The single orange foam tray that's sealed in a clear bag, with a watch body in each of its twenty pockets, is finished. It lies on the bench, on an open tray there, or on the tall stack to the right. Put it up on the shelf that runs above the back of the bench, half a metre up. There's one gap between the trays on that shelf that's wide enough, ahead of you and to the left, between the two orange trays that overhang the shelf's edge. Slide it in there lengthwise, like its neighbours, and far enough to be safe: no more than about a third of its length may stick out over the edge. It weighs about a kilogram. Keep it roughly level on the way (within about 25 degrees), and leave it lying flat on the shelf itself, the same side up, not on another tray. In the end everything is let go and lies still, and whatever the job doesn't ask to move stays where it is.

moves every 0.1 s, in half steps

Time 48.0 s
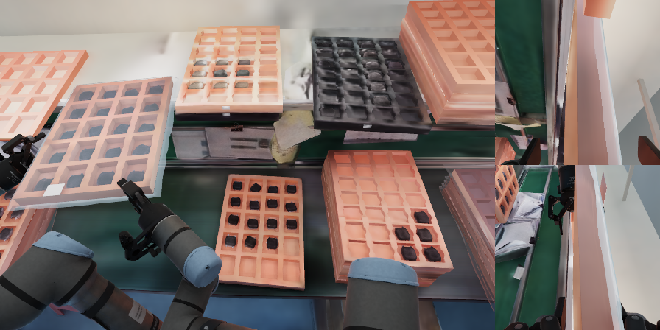C550 R413655363427500568500400500045 L353656406571492570486401503088

R498500500508500505490 L492500495
R500500500510500505490 L481500487
R500500500512500505490 L473500482
R500500500512500505490 L466500478
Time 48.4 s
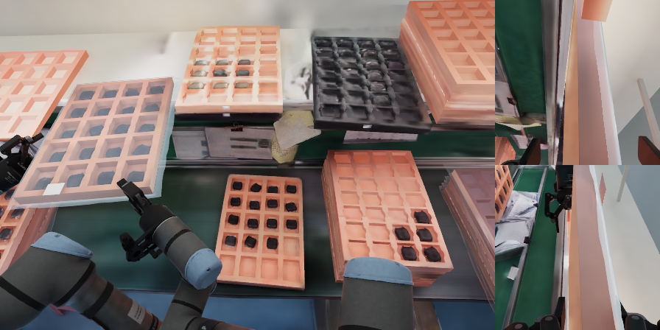C550 R413655364427496568502400496046 L351656405571492570486401503088

R500500500510500505490 L462502477
R500500500508500503490 L462502477
R499500512506500504490 L466502478
R496498522 L468502480
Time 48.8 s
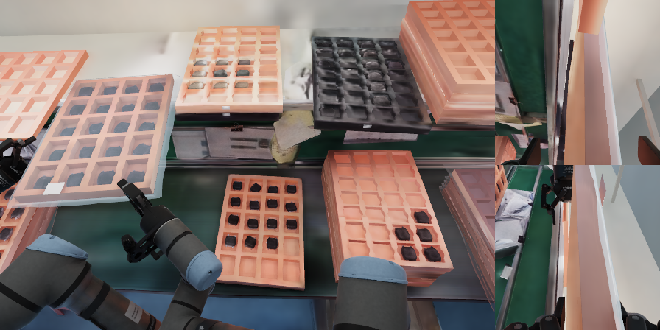C550 R413655364427492568503400492046 L347656402571492570486401503088

R495498535502502502490 L473500484
R493494537 L477500486
R493496541500504500490 L481500489
R491496543 L483500491
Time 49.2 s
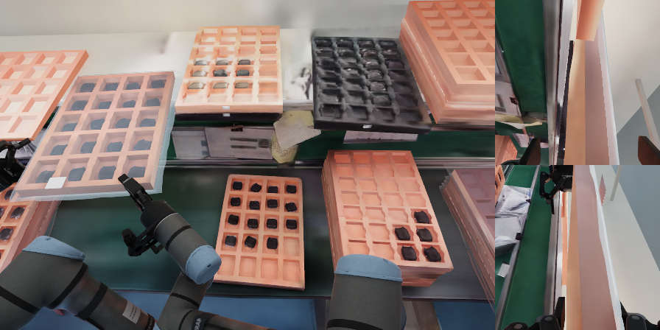C550 R412655368428492569503400491046 L344656400571492570487401503088

R491498545500504500490 L485500491
R491496547 L485502491
R492496549500504502490 L487502491
R492496549 L487502493
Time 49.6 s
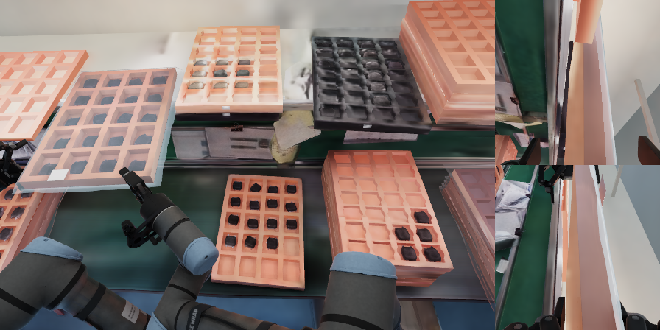C550 R412655373429492570503400491046 L343656399571492570487401503088

R493498541500504502490 L489500493
R491498541 L488500495
R491498543500504500490 L487500493
R491496545 L487500493
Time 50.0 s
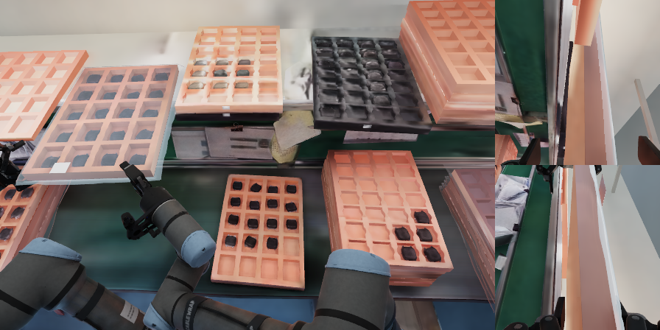C550 R411655378430491571503400491046 L341656399571492570487401503088

R491496547500504500490 L487502493
R492496549500506500490 L487502493
R492496549 L487502493
R491496543 L490500495
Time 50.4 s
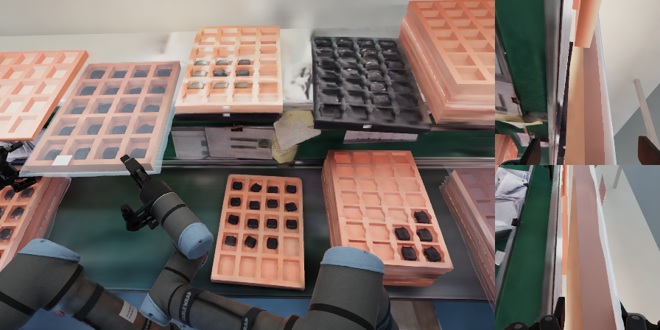C550 R410655384431492572503400491046 L340656398571492570487401503088

R493498543 L489500493
R493498545500504502490 L487500493
R491498545 L487500493
R492498549 L487500493
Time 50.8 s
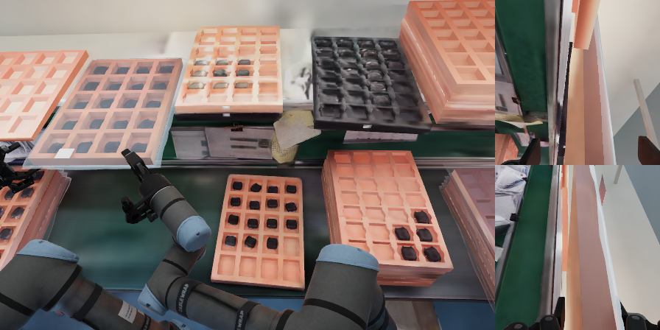C550 R409655390433492573503400491046 L339656397571492570487401503088

R492496549 L487502493
R492496549500504502490 L487502493
R493496543 L489502493
R495498544 L489500493
